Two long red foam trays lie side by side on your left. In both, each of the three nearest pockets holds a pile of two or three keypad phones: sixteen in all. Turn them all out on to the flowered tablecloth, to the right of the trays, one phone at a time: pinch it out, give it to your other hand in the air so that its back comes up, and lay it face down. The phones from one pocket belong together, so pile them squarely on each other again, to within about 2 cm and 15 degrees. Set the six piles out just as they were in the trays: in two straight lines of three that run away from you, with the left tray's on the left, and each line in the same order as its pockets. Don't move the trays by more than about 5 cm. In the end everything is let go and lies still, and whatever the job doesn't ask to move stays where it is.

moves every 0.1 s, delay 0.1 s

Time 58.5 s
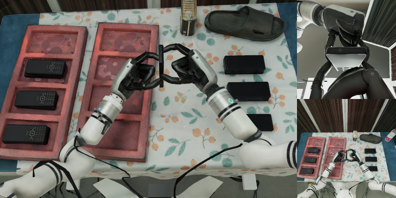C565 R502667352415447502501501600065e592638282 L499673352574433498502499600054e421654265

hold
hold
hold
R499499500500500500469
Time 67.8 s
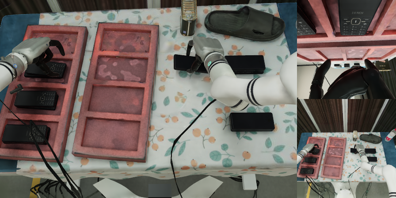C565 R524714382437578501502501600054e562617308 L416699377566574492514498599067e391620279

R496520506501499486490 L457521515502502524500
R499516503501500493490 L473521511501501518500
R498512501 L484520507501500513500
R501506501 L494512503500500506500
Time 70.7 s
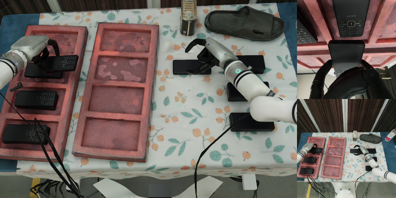C565 R522696372402517501501500600065e590625294 L424696375571570491514498599054e391621277

R499483482500500520500 L557483480498498473500
R498484482500500519500 L559485480498498473500
R495484482501500519500 L562487480498498473500
R494485481501501518500 L562487481498498473500
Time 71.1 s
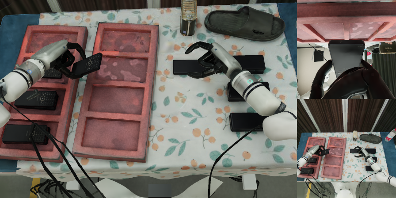C565 R521688365401487501501501600065e594630287 L448691367592539492510497599054e392627271

R490486481500500518500 L563488480498498472500
R488486481500500519500 L562488481498497472500
R485488482501500518500 L563489481497497472500
R483489483500500518500 L563489482498498472500
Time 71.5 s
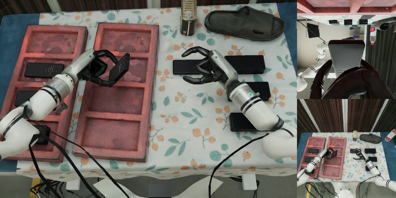C565 R516682357408461501501500600065e593636283 L473687359600500494506497600054e401642263

R479491486500500514500 L558491484498498472500
R476493489500500509500 L553494486497497472500e547532486
R476495492500500505500 L541496491498498478500e541524491
R477496495 L531498494500499486500
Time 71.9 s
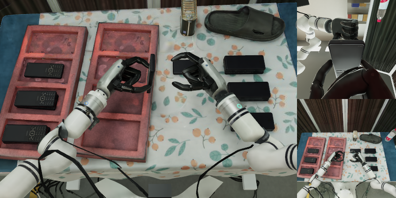C565 R508679352414448501501500600065e588642281 L495684353593464497503499600053e415653259

R482497498 L514497499500499492500
R485498499 L506498499500500497500
R492499500
R496499500
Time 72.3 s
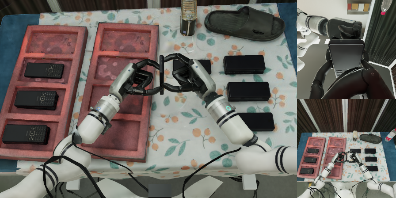C565 R502678352415448501501500600065e586644281 L499684352591458498502499600053e420655259

hold
hold
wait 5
R500500500500500500469
R500499500500500500469
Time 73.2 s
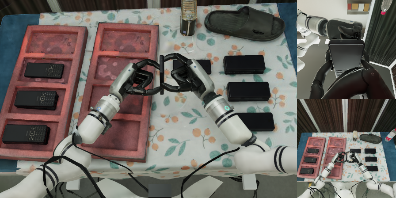C565 R502678352415447501501501600058e585644281 L499684352591458498502499600053e420655259

R500499500500500500488
R500499499500500500492
R501500499500500500492 L499500500500500500529
R501500500500500500492 L499500500500500500529
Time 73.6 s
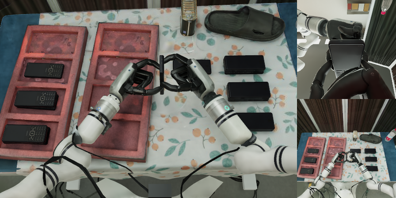C565 R502678352415448501501501600054e586643281 L499684352591458498502499600057e420655259

R508501501500500495490 L489501502500500505513
R515502503500500489490 L479501503500500510505
R524506512500501481490 L463505507501500518500
R527510519499501476490 L453508509501500523500e462479502
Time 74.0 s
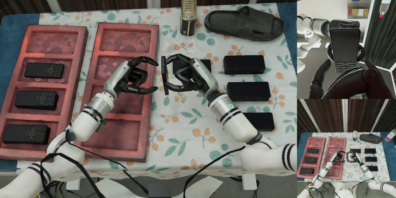C565 R506680353407463501501500600054e591638283 L492684354595470497503498600068e413651259

R524513523499500475490 L442510513501500524500
R518513524500499474490 L439510515499500523500
R515515525500500474490 L439511517501501525500
R513515525500500475490 L440510517502501525500
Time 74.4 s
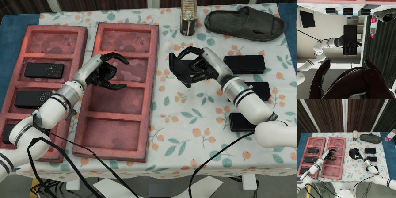C565 R516688363400502502502500600054e594627289 L468688360600504496504498600068e399640263

R510518524499500475490 L439512518501501525500
R508519524499500475490 L438514518501501525500
R507520524500500475490 L439515518501501525500
R507521525501500474490 L440515518501501525500
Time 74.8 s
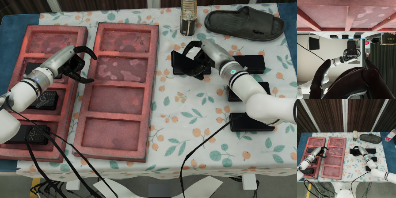C565 R520697372408539501502501600054e586618300 L444693367592538495506498600068e392629269

R506523523500500474490 L440516519501500525500
R503525520500499474490 L441516519501500525500
R501526516500499474490 L442519518501501525500
R500526513500499474490 L442520518501501524500
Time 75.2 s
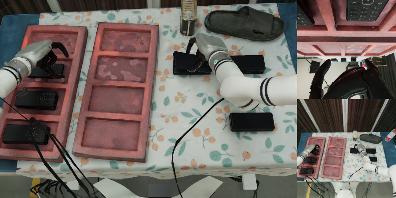C565 R524708380430571501502501600054e568615308 L420699375573568496507499600068e391623276

R498522509501500480490 L449521516501501524500
R497518507501500485490 L457523514501501524500
R499515503500500492490 L473522510500500518500
R498511502 L483521506500499513500
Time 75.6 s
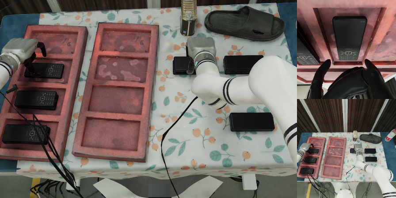C565 R523716383447585500502501600054e553619309 L402708381547588496509500600068e396626280

R501506501 L493513502500500507500
R502502501 L499505500
hold
hold
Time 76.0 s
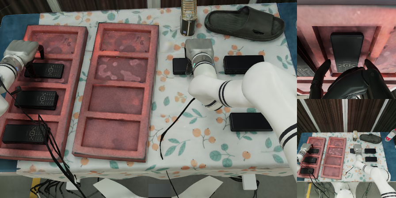C565 R523718383447585500502501600054e551621308 L401711382542591496509500600068e399630281

L497501499
L497501499
hold
hold
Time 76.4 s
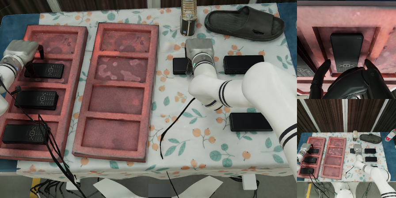C565 R523718383448585501502500600054e551621308 L400711381542591496509500600068e399631281

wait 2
R500500500500500500514 L499507499500500500491
R500501500500500500514 L500513499500500500491
R500499500500500500521 L503512500500500499490
R500498499500500500516 L505507502500500499492
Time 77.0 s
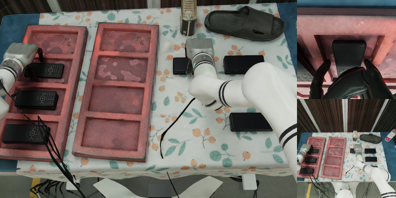C565 R523718383448585501502501600059e552621308 L399715381542591496508501600062e401632282

R500493500501500505509 L503503502500500499484
R500488500501500510505 L503501501500501499486
R503482498500500516500 L502501500501501500493
R503478496500500520500 L502501500501500500493
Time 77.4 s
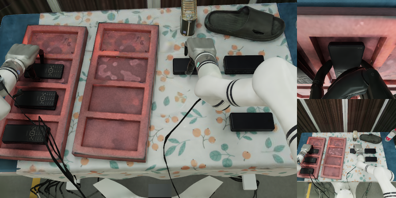C565 R522713382436576501501500600065e560619308 L399716381541591496509500600054e402633282

R506477494500501521500 L502495500500499499493
R505478491500501522500 L503490500
R504479489500500521500 L508478498500500495490
R504480488500500520500 L515470494500500490490
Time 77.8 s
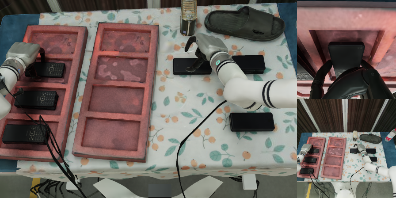C565 R522704379415552501501500600065e577618304 L402712381545589496508500600054e399630281

R504481487500501520500 L529469489500500484490
R504482486500501520500 L542471485499499479490
R502483485500500520500 L550475483499500477490
R501483485500500519500 L551478483499500477490
